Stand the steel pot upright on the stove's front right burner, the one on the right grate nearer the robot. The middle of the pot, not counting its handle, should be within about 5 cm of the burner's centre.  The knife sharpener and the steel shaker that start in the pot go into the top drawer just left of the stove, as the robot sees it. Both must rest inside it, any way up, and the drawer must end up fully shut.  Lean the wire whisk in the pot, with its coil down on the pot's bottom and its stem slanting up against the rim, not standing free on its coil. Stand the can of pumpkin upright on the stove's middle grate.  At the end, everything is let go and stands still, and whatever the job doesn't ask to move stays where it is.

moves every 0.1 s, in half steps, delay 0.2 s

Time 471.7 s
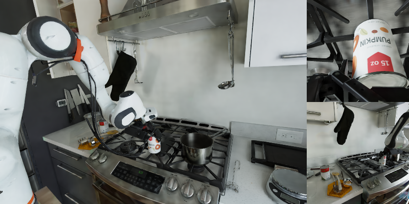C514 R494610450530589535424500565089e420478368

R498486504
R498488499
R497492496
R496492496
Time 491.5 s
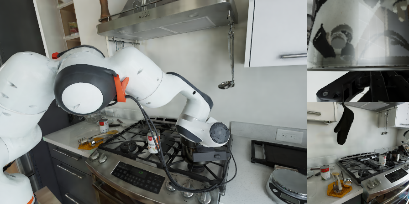C514 R549603436500551586400500500002e460504338

hold
hold
R498500499500500500529
R498500499500500500529
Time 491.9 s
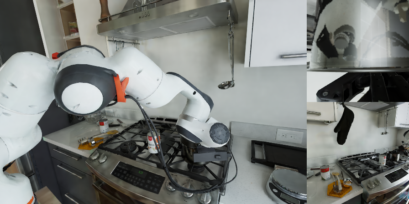C514 R549603435500551586400500500002e460504338

R498500499500500500526
R498500499500500500517
R498500499500500500507
hold
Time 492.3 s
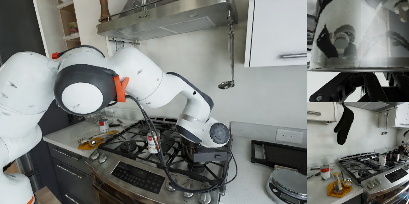C514 R549603435500551586400500500030e460504338

hold
hold
hold
hold
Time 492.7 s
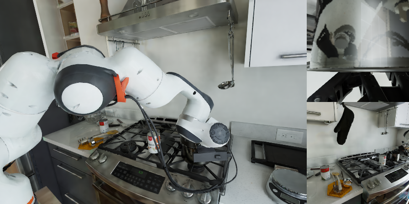C514 R549603435500551586400500500030e459504337

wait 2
R497482492
R496464485
R495430469497500501500
R493398456495500502500
R485374445485498504525
R479362438475498505525
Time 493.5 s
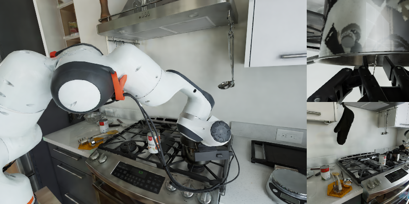C514 R551598432502551586400503501030e457500337

R473362433465498507540
R469368431458498508535
R470390438460500509538
R473412446464502509529
